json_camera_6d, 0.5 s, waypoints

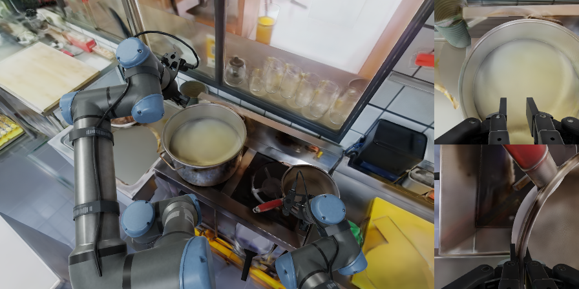R 325 261 887, 12 32 94, 37 -89 25, 5. L -128 -148 842, 24 22 95, 85 42 -31, 22. Camera 1006, 0 -59 -81
{"right": {"position": [0.325, 0.261, 0.887], "rotation": [-0.919, -0.320, 0.231, 0.374, -0.892, 0.254], "gripper": 0.005}, "left": {"position": [-0.128, -0.148, 0.842], "rotation": [0.464, -0.882, 0.086, 0.853, 0.418, -0.312], "gripper": 0.022}}

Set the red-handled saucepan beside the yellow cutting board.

{"right": {"position": [0.496, 0.349, 0.827], "rotation": [-0.874, -0.395, 0.284, 0.463, -0.855, 0.234], "gripper": 0.000}, "left": {"position": [-0.128, -0.148, 0.842], "rotation": [0.463, -0.882, 0.086, 0.853, 0.418, -0.312], "gripper": 0.022}}
